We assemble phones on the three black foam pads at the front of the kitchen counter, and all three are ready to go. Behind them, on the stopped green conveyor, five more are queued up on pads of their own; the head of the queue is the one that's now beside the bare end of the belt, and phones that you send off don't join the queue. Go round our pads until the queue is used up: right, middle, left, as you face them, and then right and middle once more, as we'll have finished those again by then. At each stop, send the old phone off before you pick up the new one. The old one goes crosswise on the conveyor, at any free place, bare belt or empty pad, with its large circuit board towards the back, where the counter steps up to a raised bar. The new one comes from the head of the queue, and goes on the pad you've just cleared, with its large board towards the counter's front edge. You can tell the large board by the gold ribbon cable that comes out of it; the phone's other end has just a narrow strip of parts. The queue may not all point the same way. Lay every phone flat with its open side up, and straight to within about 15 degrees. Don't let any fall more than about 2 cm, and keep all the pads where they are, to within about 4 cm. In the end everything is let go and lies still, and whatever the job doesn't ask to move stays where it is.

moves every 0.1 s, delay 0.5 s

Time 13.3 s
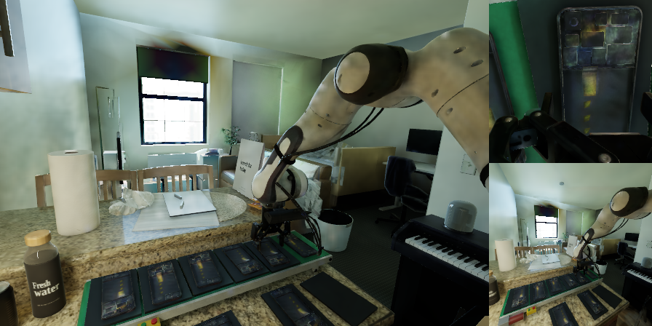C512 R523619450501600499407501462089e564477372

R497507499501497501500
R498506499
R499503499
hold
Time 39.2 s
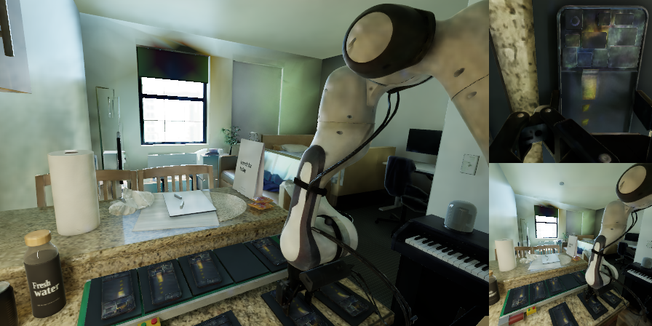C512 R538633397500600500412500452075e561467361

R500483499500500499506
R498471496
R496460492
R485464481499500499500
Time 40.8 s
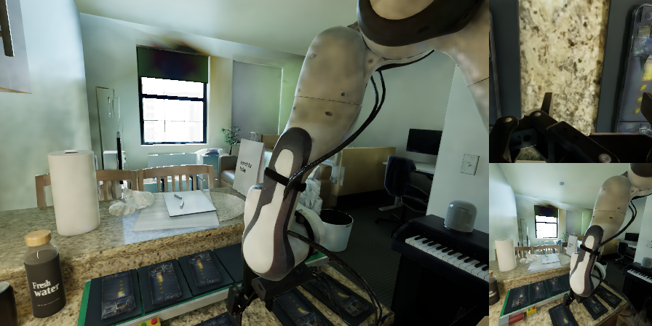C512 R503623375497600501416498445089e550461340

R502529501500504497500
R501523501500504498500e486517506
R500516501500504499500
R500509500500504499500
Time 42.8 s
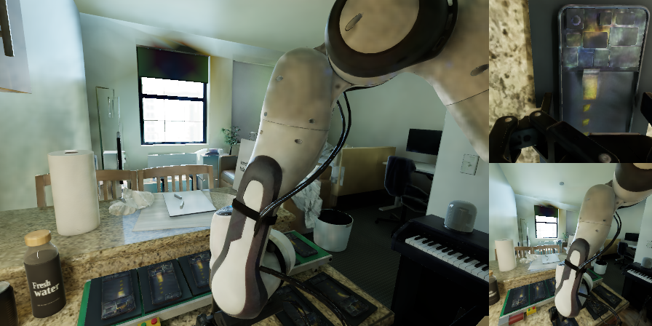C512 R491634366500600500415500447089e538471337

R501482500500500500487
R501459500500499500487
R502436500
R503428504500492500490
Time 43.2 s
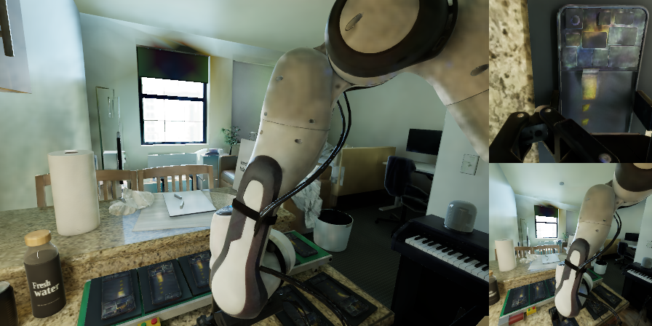C512 R491633366500600500415500447076e539471337

R506428506500486500490
R510447515500471500490
R512467524499459500490
R513483536499447500490
R511493544499439500490
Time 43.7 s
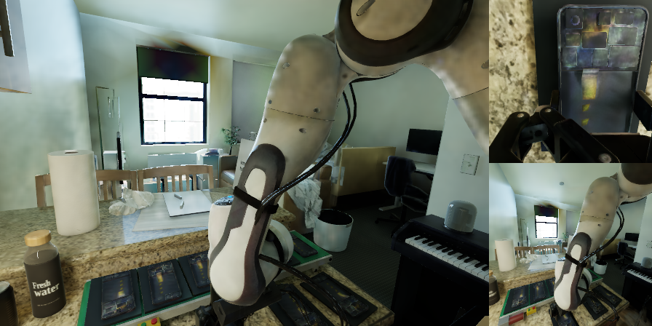C512 R489626368500600500416500446076e542467336

R507495549499434500490
R502496551499432500490
R498498551498430500490
R495500550498430501490
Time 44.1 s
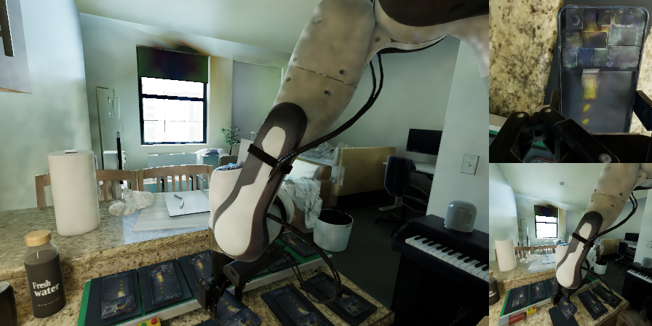C512 R490612374500600501434501425076e552458335

R494501551498430501490
R494502551498430501490
R493502552498430501490e518521544
R493501552498430501490e520523544
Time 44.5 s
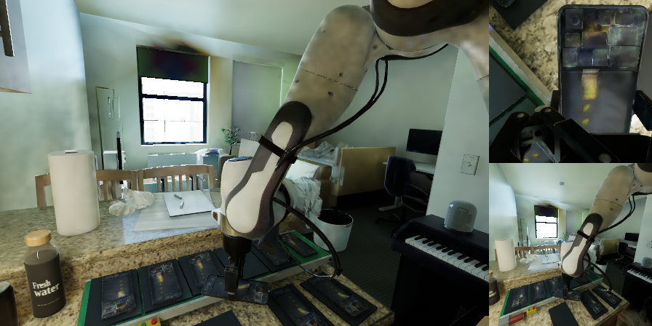C512 R495610389501600501492501400076e557459344

R492501553498430502490
R492501553498430502490
R490501552497431502490
R489500550497432502490
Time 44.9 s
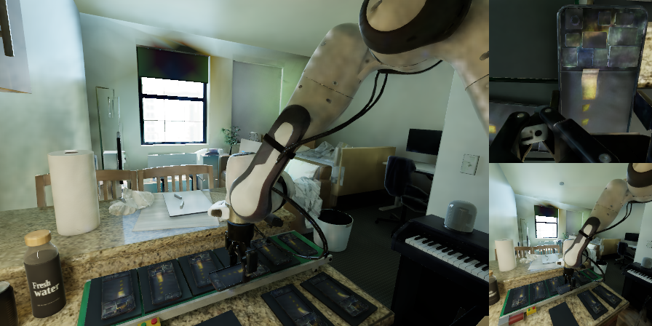C512 R497610404502600501559500419076e561462354

R488502543497441503490
R487505537498450503490
R487513525498464503490
R487519515498475503490
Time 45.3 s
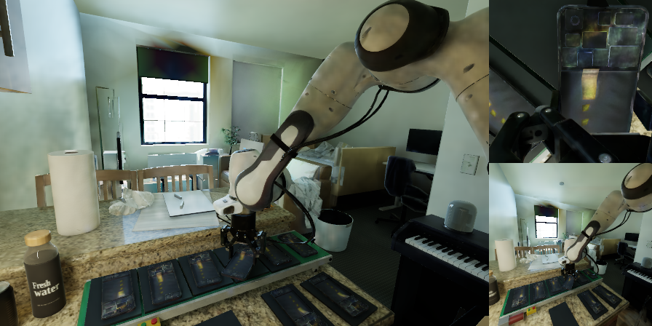C512 R499610420503600501597498476076e567468365

R486521506498485503490
R486520502498491503490e504524517
R487515502498494503490e505520515
R487511502499496503490
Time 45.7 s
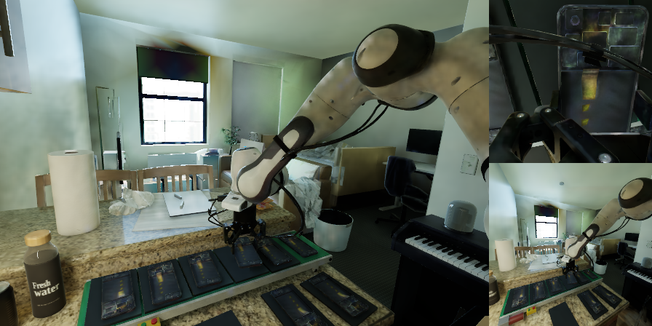C512 R499611433503600502595497532076e570474373

R489506502499498503490
R489503501499499503490
R488500500499499503490
R488499500499499503490
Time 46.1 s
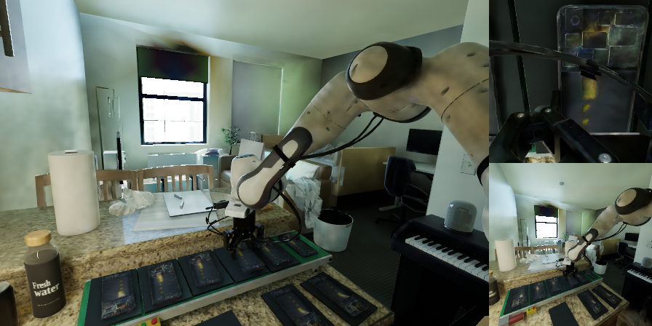C512 R499618435503600501589497546075e571480377

R488499499499499503490
R488499499499499503490
R489499499499499503490
R490499499
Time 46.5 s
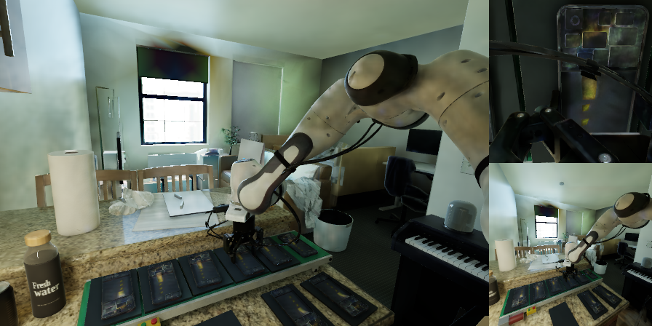C512 R499621436503600501588497548076e571483379

R494499500
R497499501
hold
hold
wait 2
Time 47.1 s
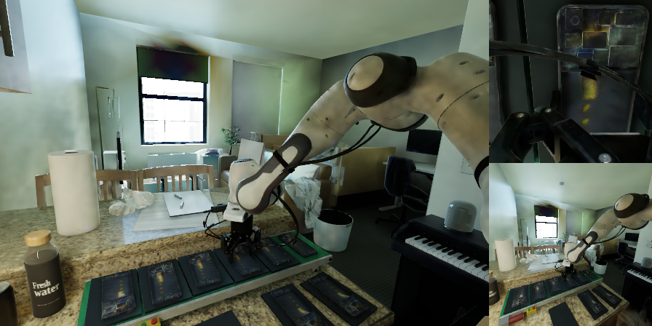C512 R496621436501600500588499548076e571484380

hold
R500499499500500500514
R501499499500500500514
R501490499500500500514
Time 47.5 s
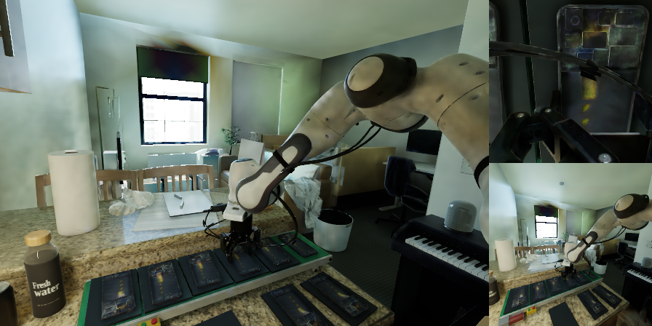C512 R496621436500600500588500548076e571484380

R501482499500500500506
R497471497
R494463494500501499500e507481491
R480469484499503498500e498486491
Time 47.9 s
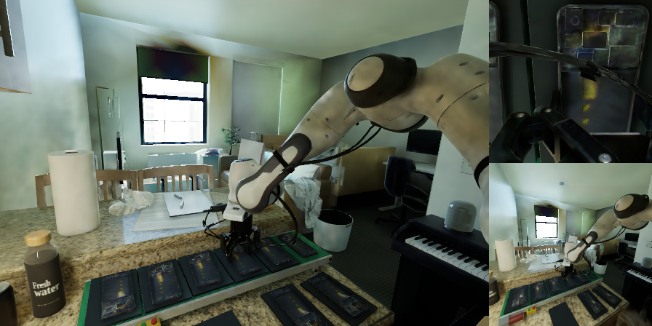C512 R496621436500600500588500548079e571484380

R468479477499505498500
R453490469500508497500
R441497465500509497500
R442503467500509497500
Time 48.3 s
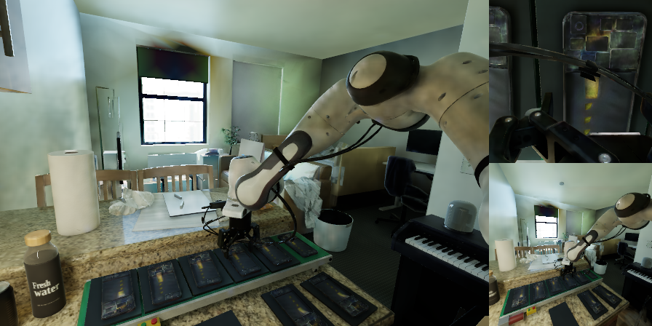C512 R494617437498600500587501549089e572483380

R447508473500508497500
R466519485500507498500
R482529496500506498500
R494533503500506498500
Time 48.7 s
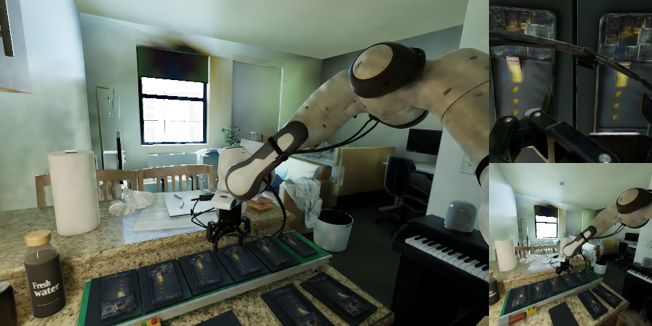C512 R483610430498600500588502547089e570481378

R499533506500505498500
R499526506501504499500
R497519505502503499500
R496512505503502499500
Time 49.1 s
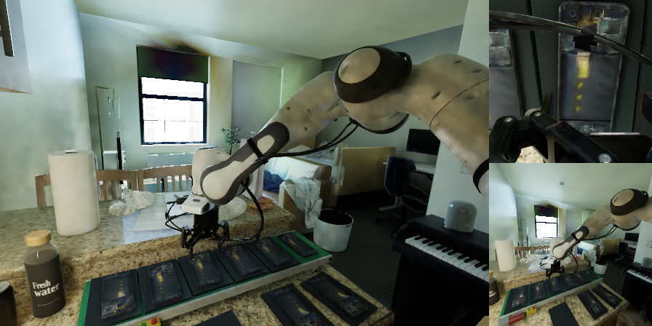C512 R468611421498600500590501543089e561485375

R495507505503502499500
R496505504503502499500
R497504504503502499500
R498504504503502499500
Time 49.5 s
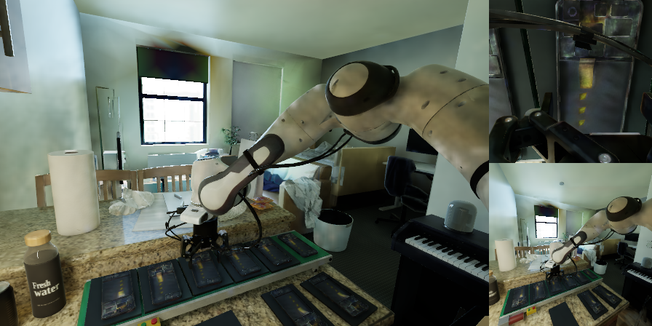C512 R468619421500600497591502541089e558490377

R498504504503502499500
R498504503503502499500
R498503502
R499502501
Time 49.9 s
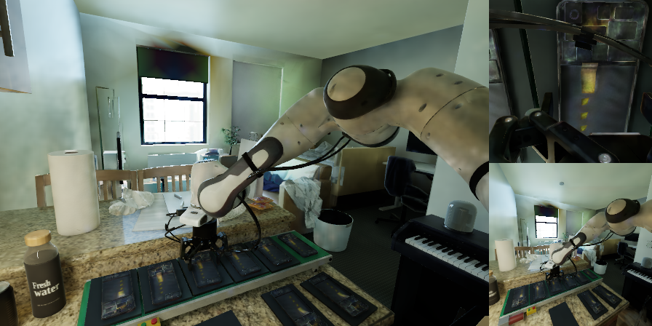C512 R467620421499600497591502541089e558492377

hold
hold
hold
hold
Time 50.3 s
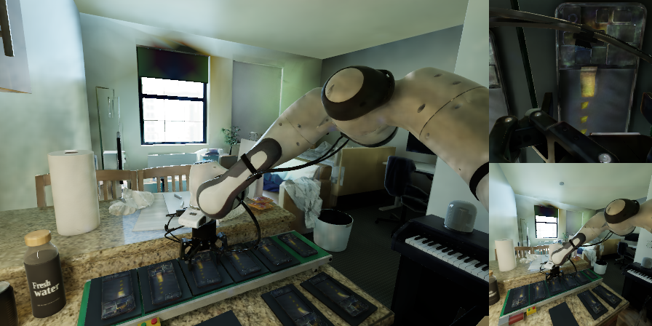C512 R467621422501600499592500540089e557492377

hold
hold
hold
R500500499
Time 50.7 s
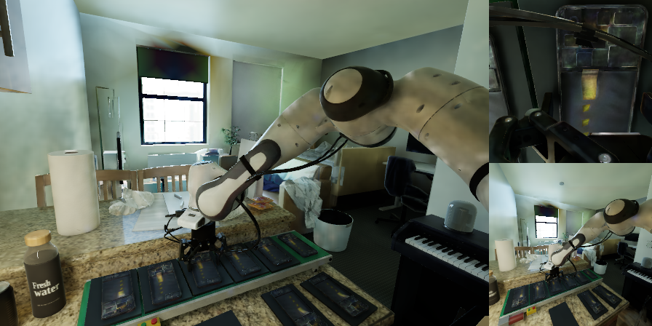C512 R467621422501600500592499539089e556492377

R501501499
R501502498
R501502498
R501502498
R501502498
R501501498
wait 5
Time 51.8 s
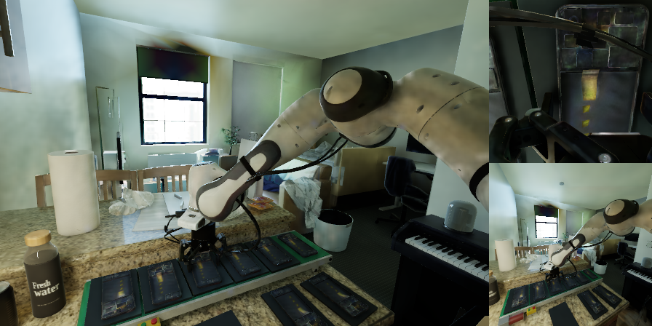C512 R467622422501600500592499539089e556493377

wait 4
R500499500500499500473
R500499500500499500473
R500498500500499500476
R501499499500499500485
R501492499499499500487
R501483499500499500487
R502470497500503500487
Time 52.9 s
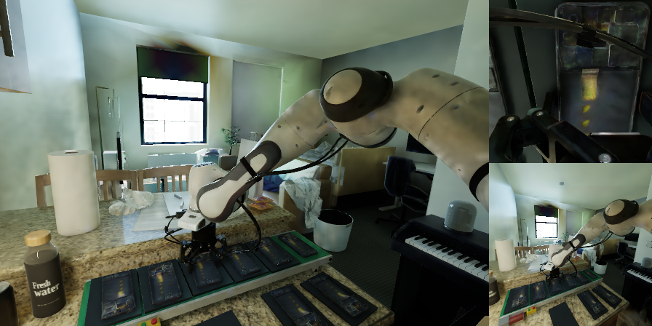C512 R467622422500600500592500539082e556493377

R504459495500507499490
R509464486499519499490
R514472477499530498490
R520483465498545498490
